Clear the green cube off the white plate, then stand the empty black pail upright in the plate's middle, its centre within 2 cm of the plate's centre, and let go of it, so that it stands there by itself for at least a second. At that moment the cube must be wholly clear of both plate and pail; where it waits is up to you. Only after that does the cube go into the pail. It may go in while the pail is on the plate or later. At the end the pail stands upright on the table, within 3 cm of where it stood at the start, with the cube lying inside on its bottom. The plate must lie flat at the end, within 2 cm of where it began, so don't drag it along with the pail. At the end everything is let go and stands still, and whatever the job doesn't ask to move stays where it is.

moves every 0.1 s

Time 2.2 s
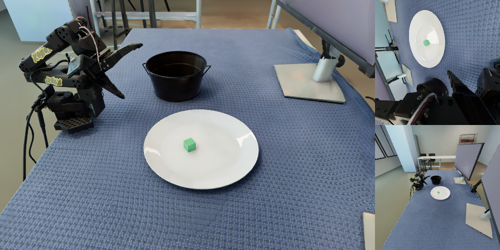C539 R466572367552584488416553506115

R508502497503505503492
R515504494506511505492
R517505493508514507486
R518504492508514506490
R518504491507515506485
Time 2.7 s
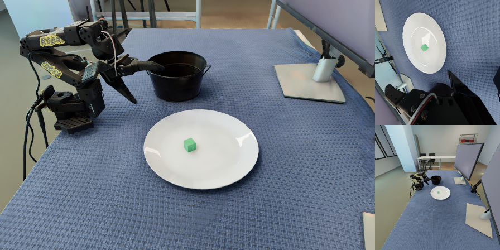C539 R474575364540591489413542524099

R518504491507516506490
R519504490507516506484
R519505490507516507489
R520505489507517507483
R521505487507518507489
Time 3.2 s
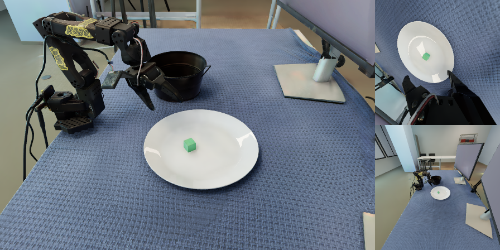C539 R484577359525596491419526552076

R520506487506518508484
R518506488506518508489
R517506489505517507485
R514505490504514506490
R508503493502509504494
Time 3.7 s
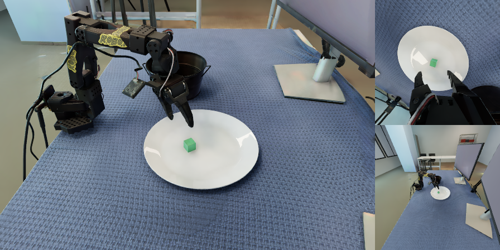C539 R492581354511599494432512572055

R507502494502509503492
R508502495502510503493
R507503495501508502495
R504501496501506502500
R503501496501506502494
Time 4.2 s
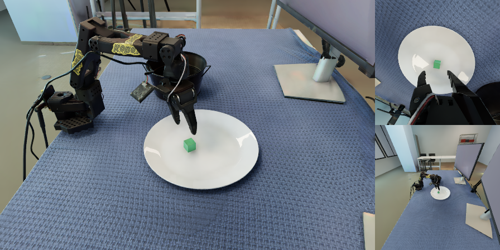C539 R495582351505600496439506579047

R505502496501507502494
R505503496501507502500
R504503496501507502500
R502501498501505501500
R501499499500503500500
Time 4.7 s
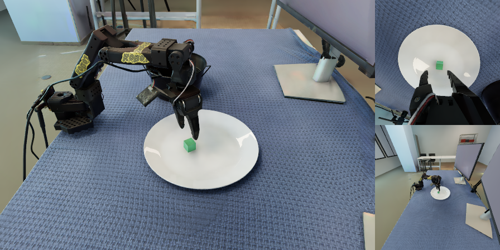C539 R497584350501600497444503583043

hold
hold
hold
R500510500500505500500
R501521499500506499500
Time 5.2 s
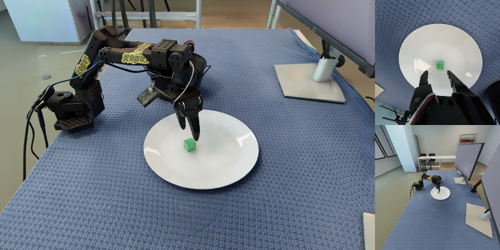C539 R498586350503600497448504585043

R500526500500504500500
R500525500
R500515501
R500505499501502501460
R502500496500503500460
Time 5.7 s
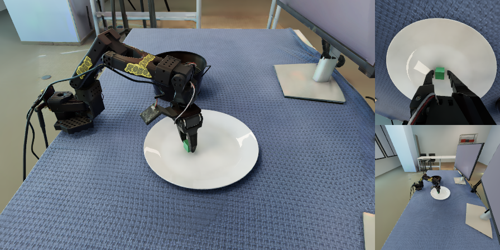C539 R498594349502600497450503587024

R503500496500502500470
R502499497500501500482
R501496499500501500482
R501491499500501499482
R501481500
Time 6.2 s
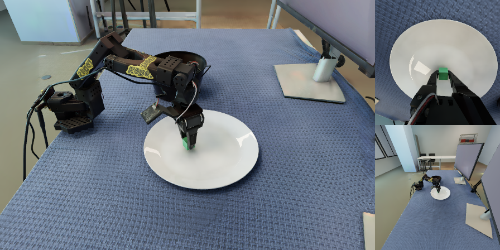C539 R498592348500600498451502587018

R501472500499501498490
R503481499499501497490
R502493499
R500498499
hold
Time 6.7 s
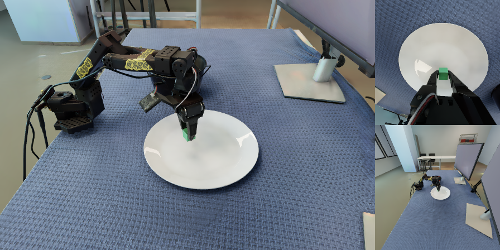C539 R499587348502600497452503588018

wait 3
R496499507500495500490
R493499514500489500490
R491499518499484500490
R489499521499480500490
R487500522499478500490
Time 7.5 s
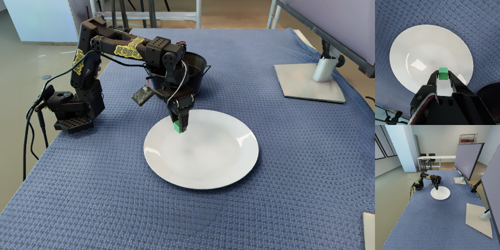C539 R493586355502600497439503579018

R485500523499477500490
R484499522499477500490
R483499521500477500490
R482500520500477500490
R482500519500477500490
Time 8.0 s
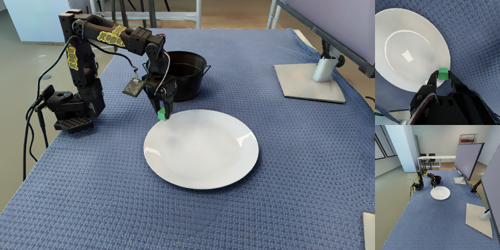C539 R484586366501600497415502553018

R481501517500476500490
R480503516500476500490
R482507514500478500490
R485510510500481499490
R488509508500484500490
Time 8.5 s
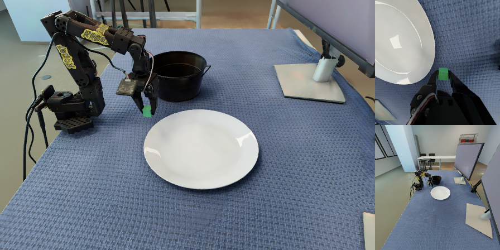C539 R474589372501600497403502524018

R493510505500488500490
R497510503500491499490
R497510502500492500490
R497509502500492501490
R498508502500493501490
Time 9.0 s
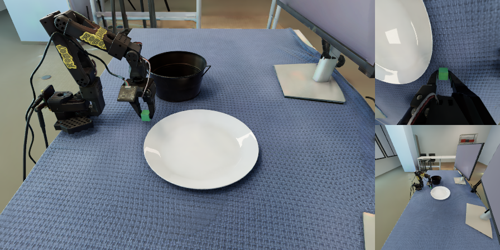C539 R473592373503600497402504517018

R497508502500493501490
R495505502500494501524
R493503502500495501524
R496501502500495500520
R499500501500495500505
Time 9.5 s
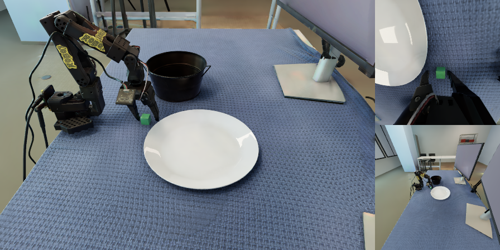C539 R471594373501600497401502515041

R500500501500495500500
R500501501500496500500
R500501501500496500500
R500489502500495500500
R500476503500495499500
R505466507500490495500
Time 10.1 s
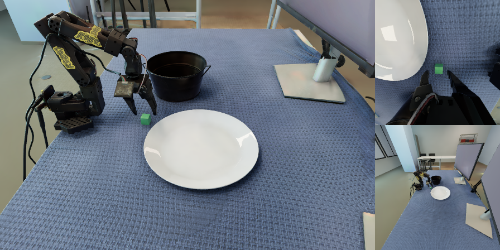C539 R470588374500600497400501509041

R507461511500485493500
R508466514500483493500
R507473517500482494500
R505480519500482495500
R505484520501482495500
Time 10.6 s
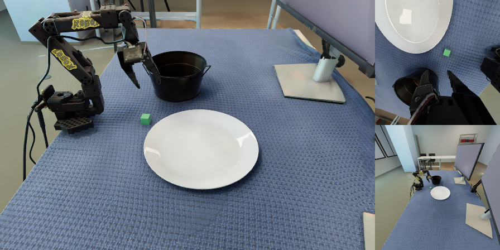C539 R473574382511599500403510480041

R503488521500482497500
R502491522500481497500
R501496512500488499500
R500498511500490499500
R499498514500488499500
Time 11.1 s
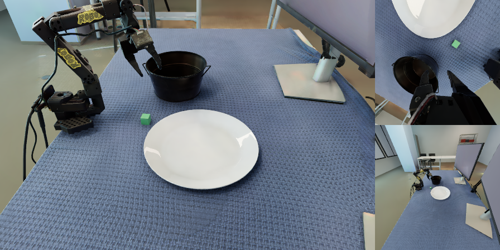C539 R474571391515599504411515458041

R499498514500488499500
R500499508500493499500
R500499507500494499500
R500499508500493499500
R500499508500493499500
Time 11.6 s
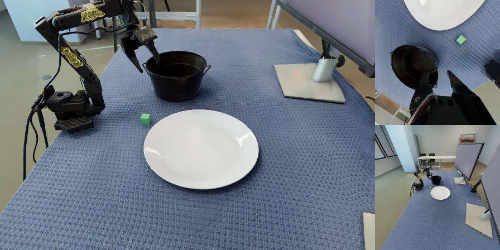C539 R473570395515599505416515448041

R499499508500493499500
R499499509501492498500
R500500508501493498500
R501500504500496499500
hold
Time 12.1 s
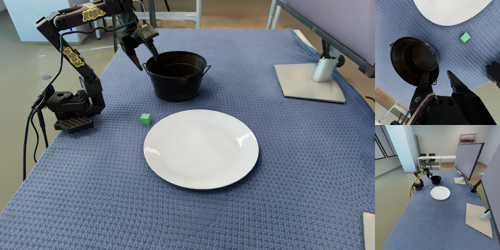C539 R472570397516599507421517441041

hold
hold
R501499502
R501500501
hold
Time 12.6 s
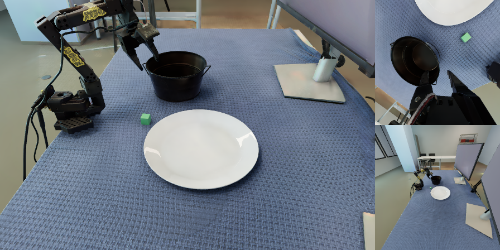C539 R473570398516599507421517440041

hold
hold
R504513505500500500492
R508525511500500501492
R505531507499501503491
R503529503499503502495
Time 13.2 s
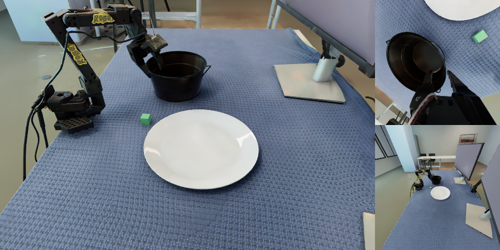C539 R476579402518598509424520439032

R501519501499503502500
R501508502499502502469
R504503503499502502469
R504501503500502501482
R502500501
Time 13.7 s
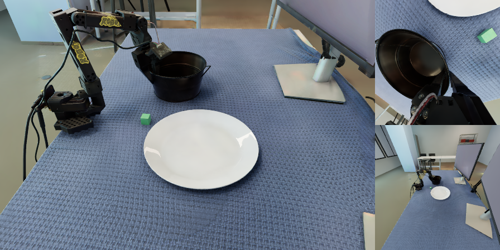C539 R478582403515599507424517438003

R501496501
R501492501501503499500
R502483501503503497497
R501476501503503497497
R503481502504502496497
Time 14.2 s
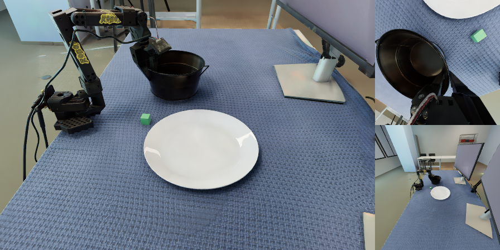C539 R476579402512599505423513438003

R505487504505502494497
R504492502503503496497
R504493502503503496497
R504492502503503496497
R504492502503502496497
R503494502502502497497
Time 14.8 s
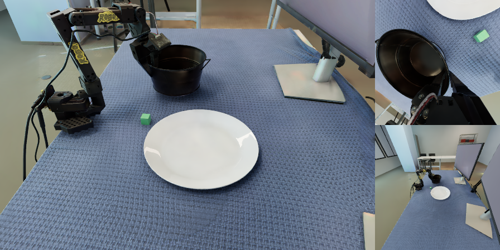C539 R477577403515599508424517438003

R501497501
hold
hold
hold
hold
R508497490500507500497
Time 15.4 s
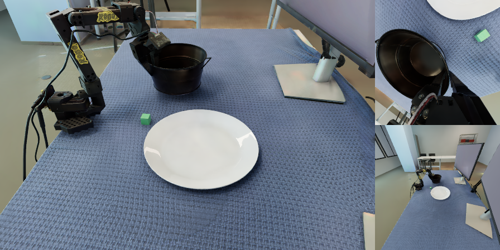C539 R478576402516598508422518440003

R516495480500514501497
R520494472500519500497
R517495470500519501497
R515496468500519501497
R514496467500519501497
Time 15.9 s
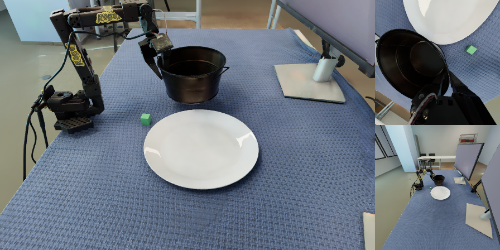C539 R486572388520598503407520468003

R507498481500511501497
R505498481500511501497
R507497472500515501497
R505498478500512500497
R502500478500511501497
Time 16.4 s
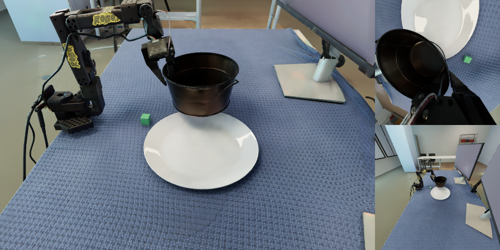C539 R489570377521598499403520489003

R502499471500515501497
R502499477500512501497
R500502478500511501497
R499504471500515501497
R499504477500512501497
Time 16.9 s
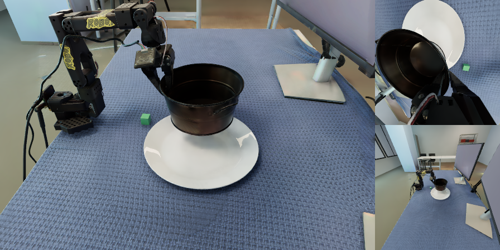C539 R489570363519598494403520514003

R498510480500510501497
R497515476500512500497
R495515479501511502497
R495519489501506503497
R498521494501503502497
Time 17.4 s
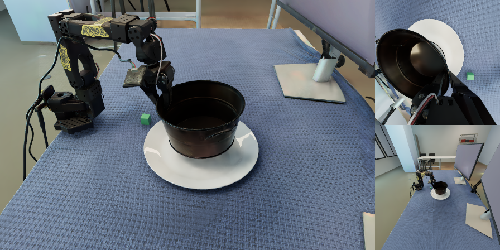C539 R489576355520598491406522528003

R496521496501502504497
R497513497
R498511499501501503497
R498513499501500504497
R497513500501500504497
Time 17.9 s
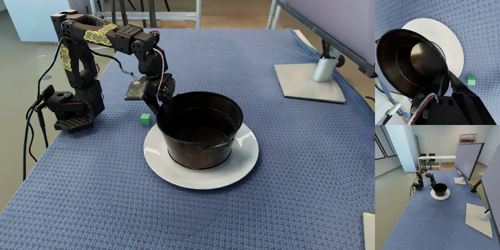C539 R488581354517598492406519529003

R496509501501500503539
R494506501501500502539
R492504502501500502530
R490503503501500503511
R489504503502500504500
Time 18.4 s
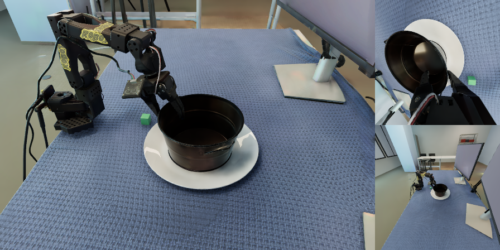C539 R488579354522597490407524529041

R489506502502501505500
R492508502502500505500
R492509502502500506500
R493508502502500506500
R493508502502500505500
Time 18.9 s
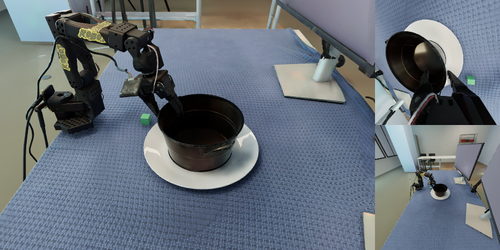C539 R487579354522597490407524529041

R493509502502500506500
R495506501501500504500
R497503500
R498503500
R498502500
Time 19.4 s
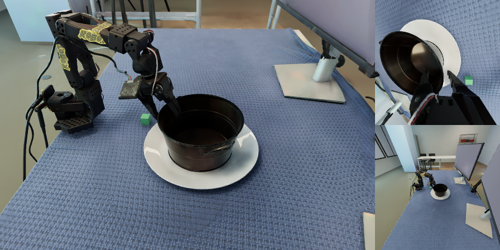C539 R486580355519598491407521530041

hold
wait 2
R497487504
R494474507500498500500
R494472514500495498500
R491477521500494500500
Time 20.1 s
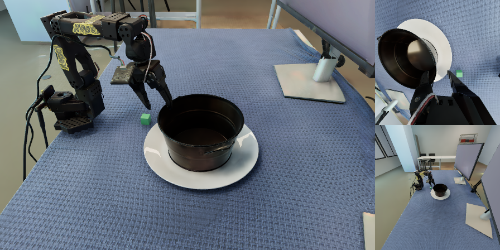C539 R481574359512599494405513527041

R488492525501492502500
R486504527501491501500
R486508522501493502500
R489512516501495502500
R490516514500496502500
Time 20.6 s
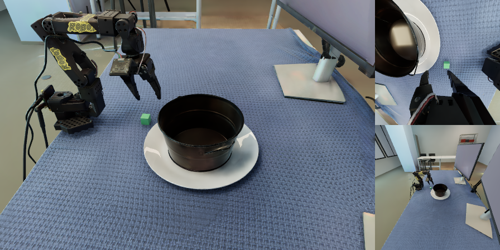C539 R474577370505600497401506514041

R491515512500496502500
R494511509500497501500
R498505505
R500505503
R501508503500500499500
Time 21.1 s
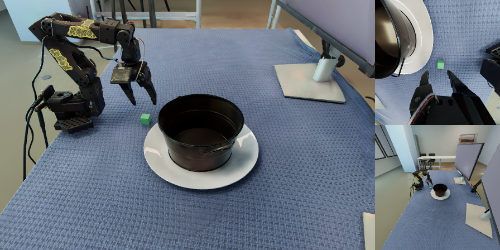C539 R471582373502600497401503510041

R500508502
R500507502
R500507502500502500500
R501506502
R500507502500501501500
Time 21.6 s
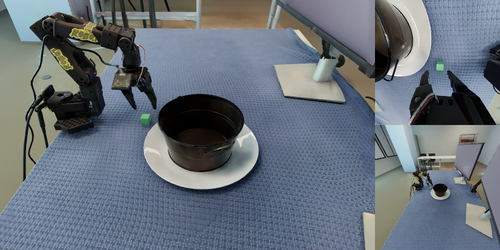C539 R470586373502600497401502511041

R500505501
R501502501
R502500501
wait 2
R502500501
hold
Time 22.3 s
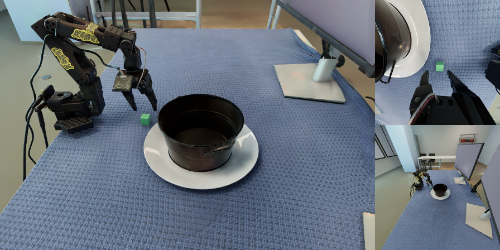C539 R470587374501600497401501511041

hold
hold
R500507500500501499500
R500515500500502498500
R498519499
